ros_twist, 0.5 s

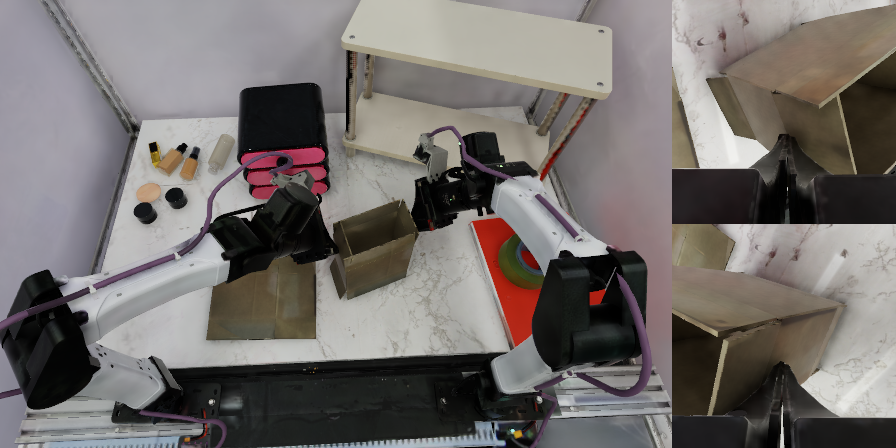R 314 -168 141, 24 68 -69, 52 -69 -50, 0. L 258 -14 157, 51 -48 -71, -6 -85 53, 0. Camera -101 -35 858, 51 2 -86, 0 -100 -2

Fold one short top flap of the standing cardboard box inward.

right_twist: {linear: {x: 0.012, y: -0.053, z: 0.025}, angular: {x: 0.01, y: 0.01, z: 0.00}}
right_gripper: {position: 0.000}
left_twist: {linear: {x: -0.015, y: 0.060, z: 0.071}, angular: {x: -0.06, y: -0.06, z: 0.00}}
left_gripper: {position: 0.000}
